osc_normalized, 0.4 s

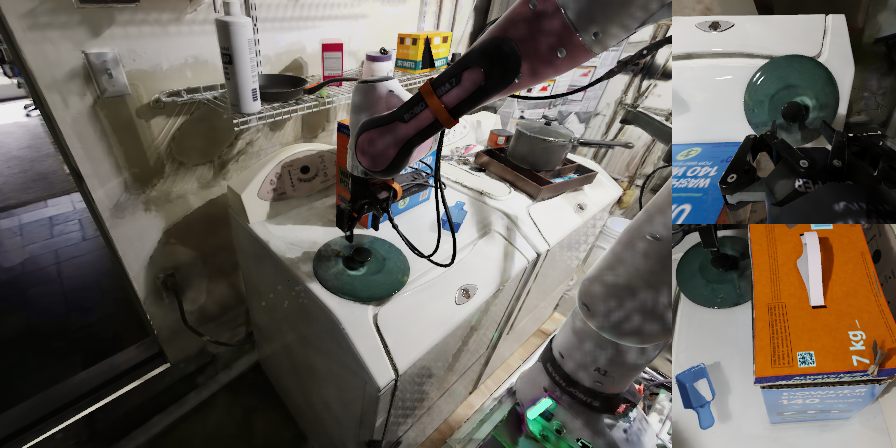R 459 111 96, 0 0 -100, -1 100 0, 78. Camera 1 537 564, 65 -49 -58, -59 -80 2

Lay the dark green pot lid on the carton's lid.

[-0.002, -0.003, -0.125, 0.000, 0.000, 0.000, -0.74]
